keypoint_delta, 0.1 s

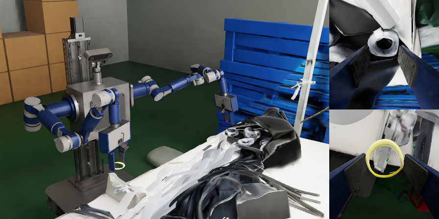R -199 704 1262, 0 100 0, -49 0 -87, 59. L 386 762 1885, 24 97 4, -50 9 86, 44. Base. Camera 869, 0 34 94, 100 0 0

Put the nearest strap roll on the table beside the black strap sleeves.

R500500500497500495502500504 L501516506499498503495502511 B500500500
